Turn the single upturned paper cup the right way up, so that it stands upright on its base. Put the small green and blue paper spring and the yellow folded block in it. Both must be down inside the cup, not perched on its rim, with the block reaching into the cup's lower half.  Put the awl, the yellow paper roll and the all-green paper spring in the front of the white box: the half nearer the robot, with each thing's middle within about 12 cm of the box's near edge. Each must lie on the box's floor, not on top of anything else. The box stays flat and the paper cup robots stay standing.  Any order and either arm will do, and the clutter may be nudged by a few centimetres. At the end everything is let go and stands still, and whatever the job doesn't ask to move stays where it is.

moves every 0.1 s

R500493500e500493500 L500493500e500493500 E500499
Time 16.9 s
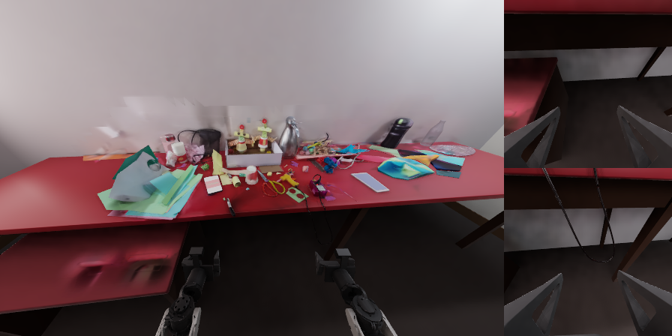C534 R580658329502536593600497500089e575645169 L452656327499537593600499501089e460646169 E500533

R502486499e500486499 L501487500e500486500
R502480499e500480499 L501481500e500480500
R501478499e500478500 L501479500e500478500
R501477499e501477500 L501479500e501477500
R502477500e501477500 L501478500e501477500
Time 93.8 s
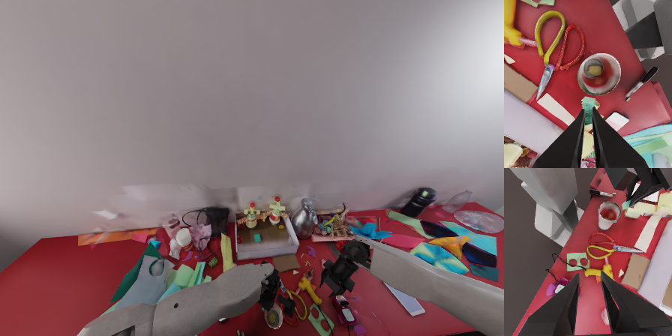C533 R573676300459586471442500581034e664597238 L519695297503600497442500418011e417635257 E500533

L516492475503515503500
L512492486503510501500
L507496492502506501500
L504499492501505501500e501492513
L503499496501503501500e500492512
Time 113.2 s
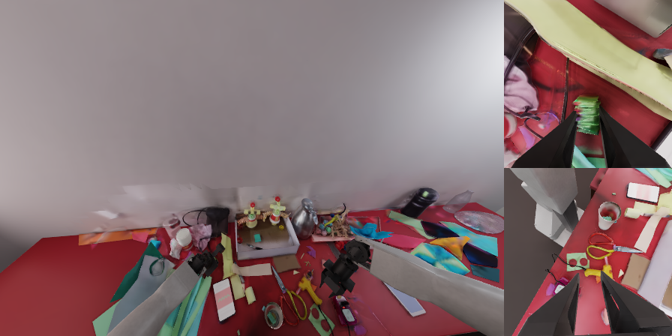C533 R573676300459586470442500581034e664597238 L448720345510590542572523435031e405639225 E500533

L500499500500499500492
L500499500500500500492
L500499499499500500492
L499498500499500500492
L500498500500500500495
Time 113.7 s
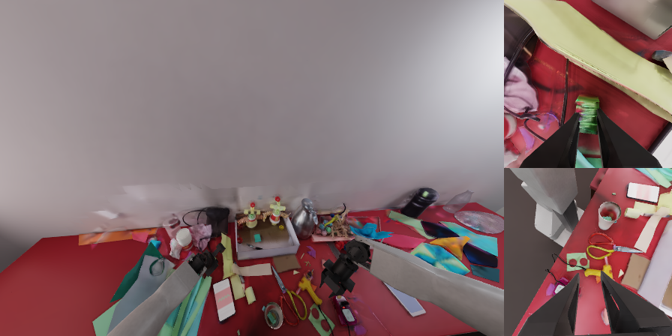C533 R573676300459586470442500581034e664597238 L448720345510590542572522435024e406639225 E500533

L500499500500500500495
L501488495500500500506
L502476492
L503455491502501492500
L501441491503501485500
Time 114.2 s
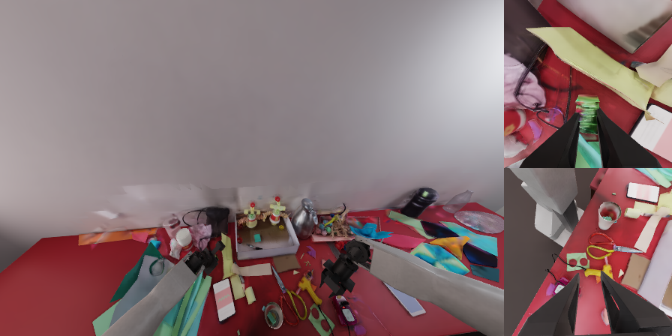C533 R573676300459586470442500581034e664597238 L450708343517588543574518434024e402637222 E500533

L505437497505504478500
L515441502506507473500
L538464511504511479500
L555484518503514488500
L570492525503516493500
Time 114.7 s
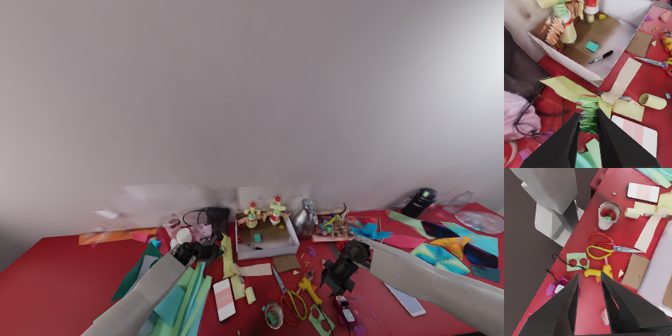C533 R573676300459586470442500581034e664597238 L467690345553575541563498423024e398634223 E500533

L566488534505514495500
L539488527504509497500
L538491525503509498500
L525497515501506500500
L537498518501508500500
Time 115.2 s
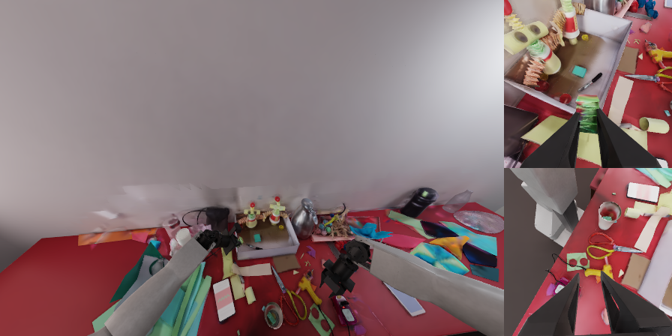C533 R573676300459586470442500581034e664597238 L487689356561571534549499413023e408637239 E500533

L530493514501506499500
L538494520501508500500
L529493516501506500500
L537495521501509501500
L530493516502507500500
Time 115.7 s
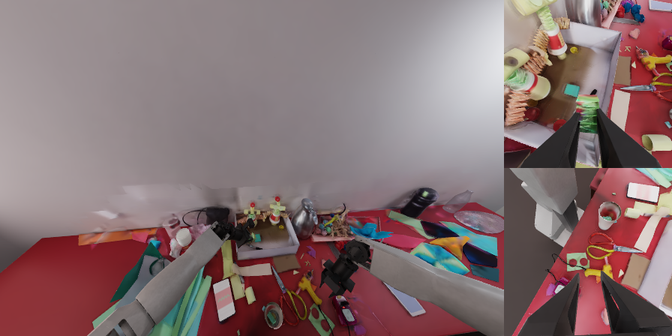C533 R573676300459586470442500581034e664597238 L503689362565572525537499407023e418638252 E500533

L538495520501508502500
L530493515500507501500
L538495520500509503500
L530492516501507501500
L536501520500507505500
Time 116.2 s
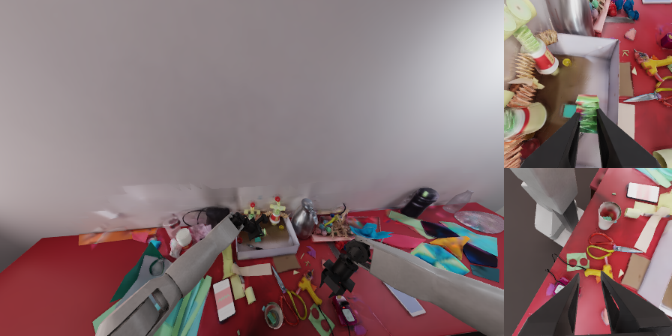C533 R573676300459586470442500581034e664597238 L519689369564575516524500403023e430635267 E500533

L530501513500506504500
L534509517499507507500
L530501513499506503500
L520525513499504511500
L518543509499504516500
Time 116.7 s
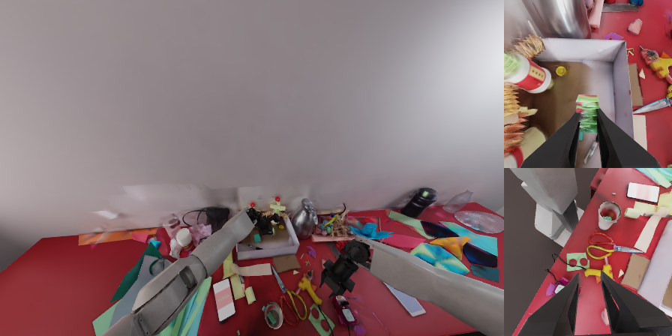C533 R573676300459586470442500581034e664597238 L531699375554584508515500401023e445631279 E500533

L507554505497502518500
L509542500497501514500
L505526501499500509500
L503515504500500505500
L498510505
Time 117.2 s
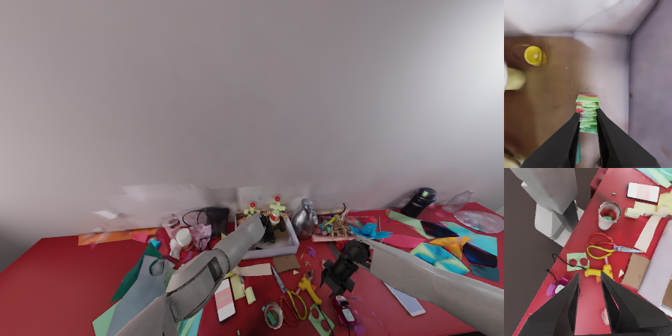C533 R573676300459586470442500581034e664597238 L534717374538592504513499401023e462629284 E500533

L498509503
L500505500
hold
L502499500
L502499500
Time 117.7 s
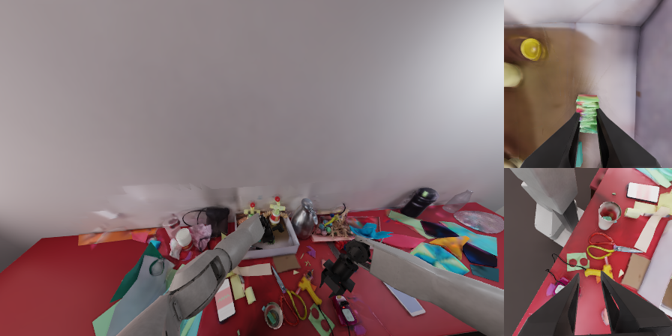C533 R573676300459586470442500581034e664597238 L533719375537593504513499401023e463628284 E500533

hold
hold
hold
hold
L500499500500500500524
L500499500500500500524
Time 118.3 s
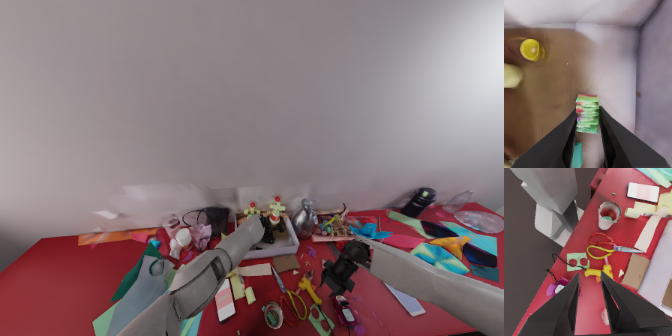C533 R573676300459586470442500581034e664597238 L533719375537593504513499401039e463628284 E500533

L500498500500500500514
hold
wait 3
L500488500
L500477500
L500456501
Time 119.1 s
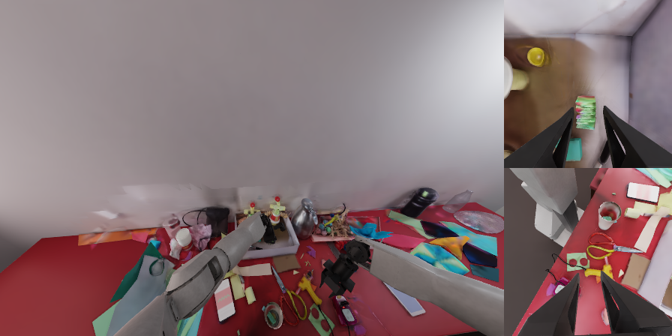C533 R573676300459586470442500581034e664597238 L534713374537593504513499401046e459629284 E500533

L496443502
L486444488502498495500
L478452473504496491500
L466476449503494487510e429527443
L458499430501493485510e429534422
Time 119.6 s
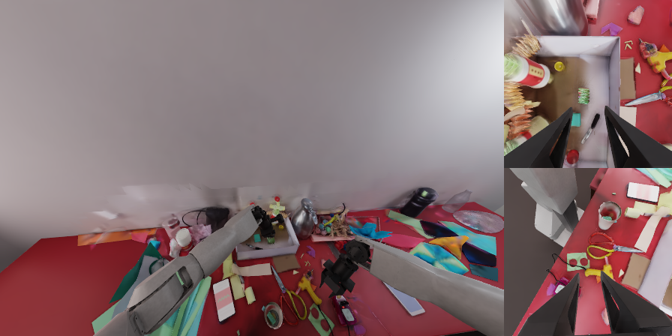C533 R573676300459586470442500581034e664597238 L529691368546588511517503401052e439631276 E500533

L455506419500492484512e430533410
L453504414501491484507e430527401
L450499409502490487509e429519397
L446498402501490490507e429511392
L441498396500489495510e428503391
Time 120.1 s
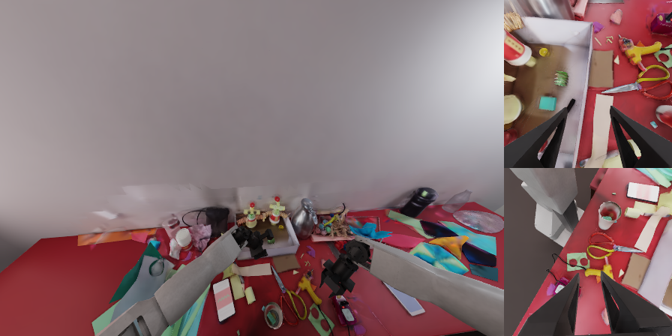C533 R573676300459586470442500581034e664597238 L517692347556581516525502403068e421639252 E500533

L437500388498488500507e428494389
L436503384497488504509e430487391
L436505382496488507506e434480393
L444515396496490508505e447481407
L452525409496492508500e459483420
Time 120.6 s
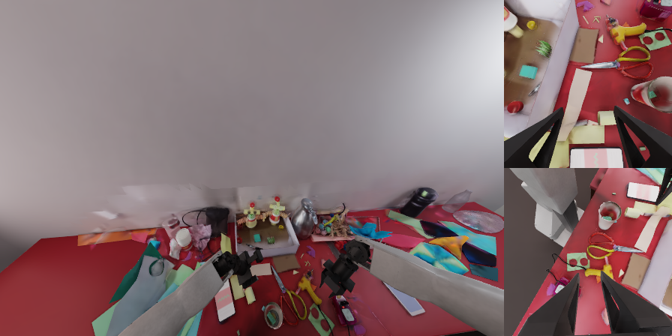C533 R573676300459586470442500581034e664597238 L503695322552583521535502406079e407639228 E500533

L464528429497494506500e472487439
L476527449497496504500e483491457
L486523468497498502500e493495475
L495515488
L500503502
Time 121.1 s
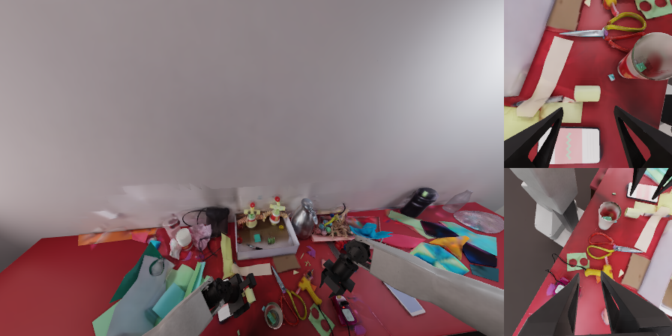C533 R573676300459586470442500581034e664597238 L495706305547586520539500408079e401637213 E500533

L501498503
L500497502
L500498502
L500498502
L500498502
L500498501
L500498501
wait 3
L504509502
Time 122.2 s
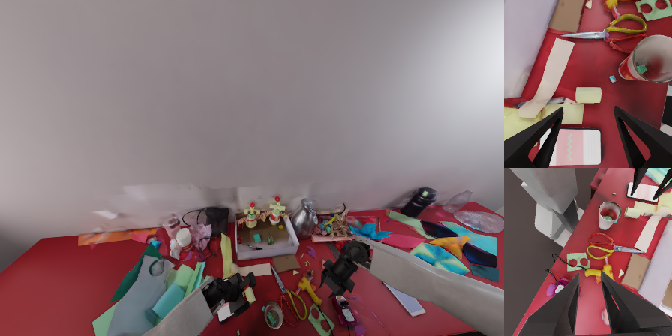C533 R573676300459586470442500581034e664597238 L496706306548586521539500408079e402637214 E500533

L508519504
L511526504
L513528502
L510521502
L507513502
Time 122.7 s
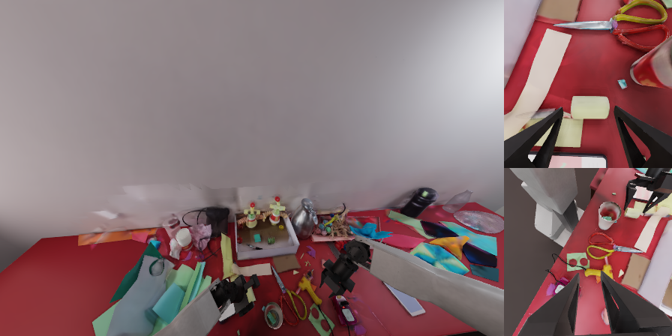C533 R573676300459586470442500581034e664597238 L500718309548585520540500408080e408641216 E500533

L504508501
L503507501
L501505499500501500495
L502502498500501500495
L501500498500501500492
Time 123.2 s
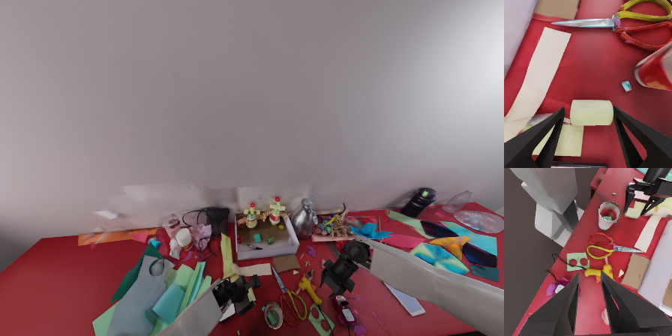C533 R573676300459586470442500581034e664597238 L500720309548585521539500408075e410642216 E500533

L501499499500501500492
L501499498500501500492
L501500498500501501492
L500500498500500501492
L500499499500500500492
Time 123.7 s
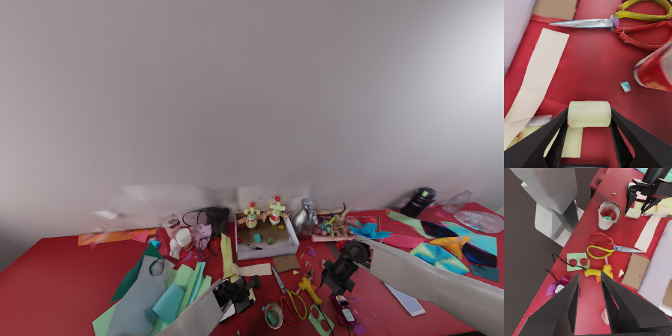C533 R573676300459586470442500581034e664597238 L501720309548585521539501408057e410642217 E500533

L499499500499500500492
L500499500500500500492
L500499500500500500492
L500499500500500500492
L500499500500500500492
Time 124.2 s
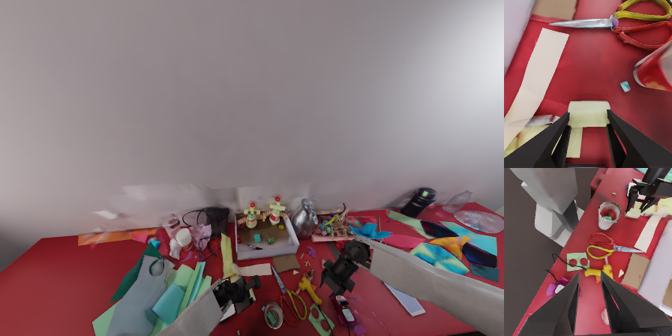C533 R573676300459586470442500581034e664597238 L501720309548585520538500408047e410642216 E500533

L500499500500500500495
L500499500500500500495
L500487500501500497506
L500476500502500494500
L500454501505500489500
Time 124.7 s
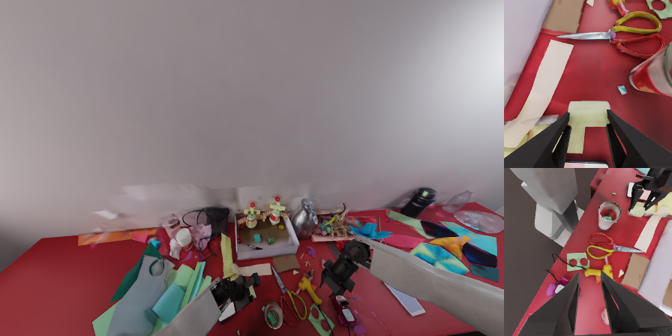C533 R573676300459586470442500581034e664597238 L502713310553582523539501408047e408641216 E500533

L499443498506500486500
L506439504506501484500
L513442512506502484500
L526461529504504487500
L521482525502503494500
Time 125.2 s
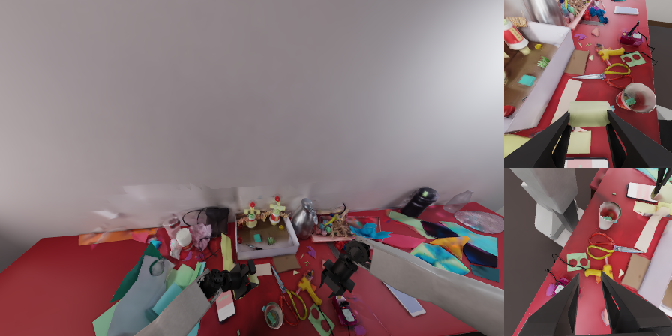C533 R573676300459586470442500581034e664597238 L506689317571565527536500407047e404639215 E500533

L528488537503503495500e528514529
L534491543502505494500
L526496534501503497500
L529492539503503497500
L519494526502503498500
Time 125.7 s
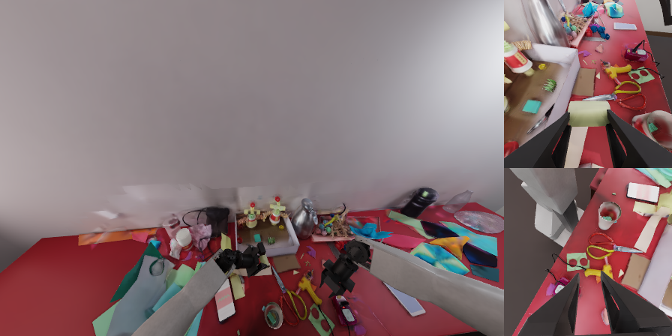C533 R573676300459586470442500581034e664597238 L519687333577559524530500405047e417644230 E500533

L523499533501503499500
L521494524501503498500
L526497535501503499500
L521494526501503499500
L524496535501503501500
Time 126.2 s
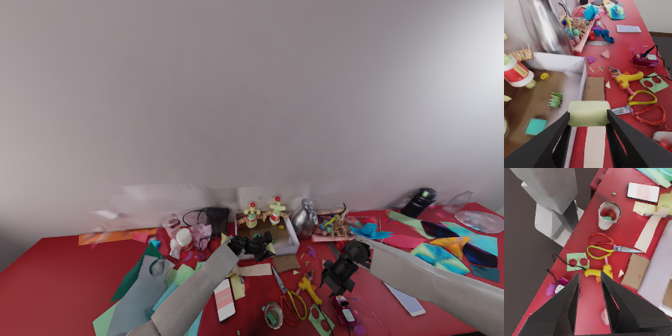C533 R573676300459586470442500581034e664597238 L529688346579558520525500403047e428645244 E500533

L521493525
L525497534501503502500
L522494525501503501500
L524496534500503503500
L521492526
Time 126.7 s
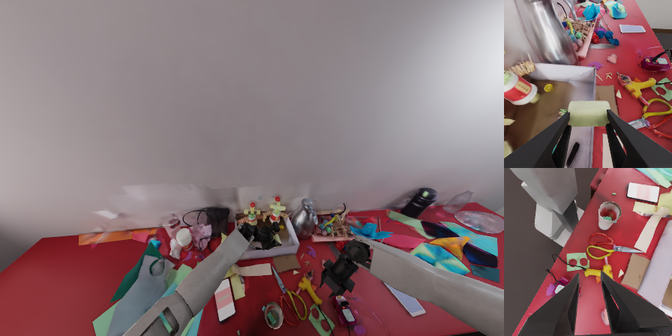C533 R573676300459586470442500581034e664597238 L538688360578561516520500402047e439643259 E500533

L525494535501503502500
L522494526501503501500
L523508530499503506500
L520504522500503505500
L522512528500503508500
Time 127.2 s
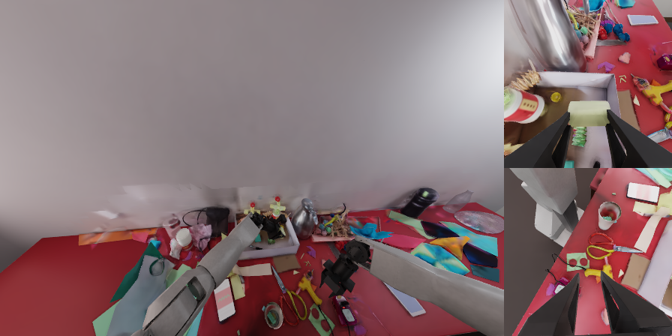C533 R573676300459586470442500581034e664597238 L546692371574567512516500401047e452637272 E500533

L520504522500503505500
L512527517499501512500
L511543510498502516500
L504552504497501517500
L507540501498500513500
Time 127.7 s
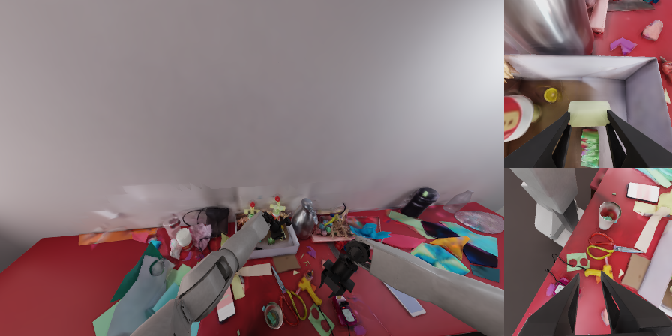C533 R573676300459586470442500581034e664597238 L550709378558581508514499401047e470629284 E500533

L506524501500500508500
L505513502500501504500
L503508502
L499508502
L501504500
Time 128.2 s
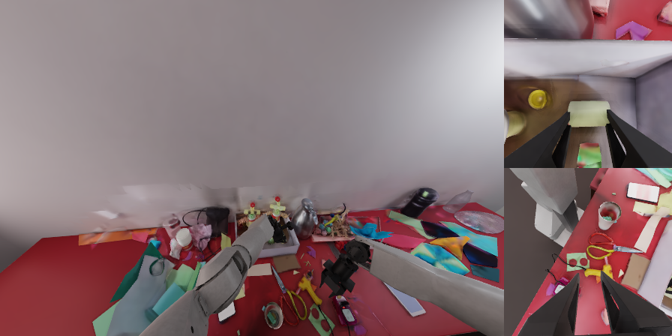C533 R573676300459586470442500581034e664597238 L552719378552585507513499401047e482624286 E500533

hold
hold
hold
hold
L500499501500500501523
L500499501500500500523
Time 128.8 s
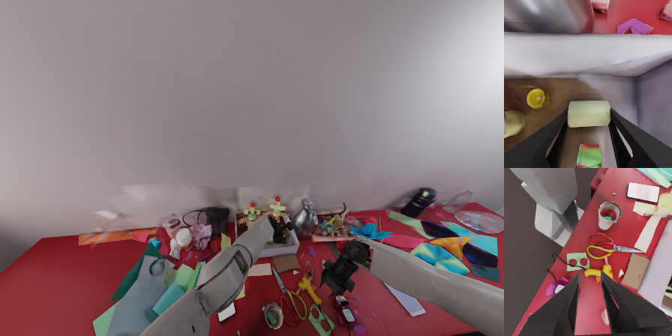C533 R573676300459586470442500581034e664597238 L552719378552585506513499401061e483624286 E500533

L500498500501500500514
hold
hold
L498502499
L499501499
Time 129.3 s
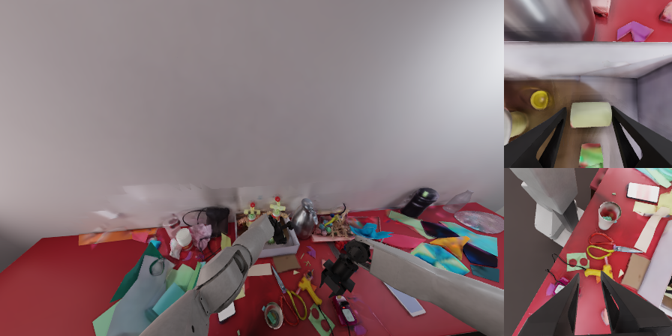C533 R573676300459586470442500581034e664597238 L552719379552585507513500401069e481624286 E500533

L500487499
L500474500
L499453501
L495440502
L483447493
